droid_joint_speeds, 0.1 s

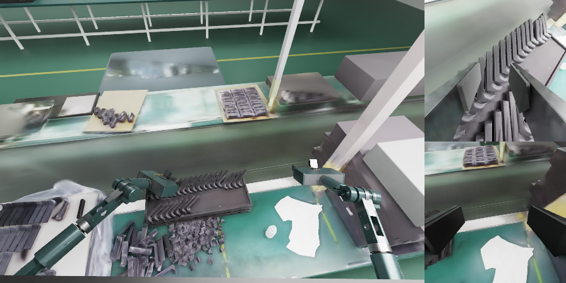R joints -100 78 98 -102 21 45 -8, 606 -400 269, 76 2 -65, 1 -100 -1, 80. L joints -91 -85 125 -87 -16 43 2, 572 164 197, 47 -49 -73, -57 -80 18, 34. Torso joints 392. Base. Camera 109 2 1003, 66 0 -75, 1 -100 1

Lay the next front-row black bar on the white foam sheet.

[0.00, 0.00, 0.00, 0.00, 0.00, 0.00, 0.00, 0.00, -0.12, 0.08, 0.59, 0.06, -0.05, 0.01, -0.06, 0.57, 0.000, 0.000, 0.000, 0.00]
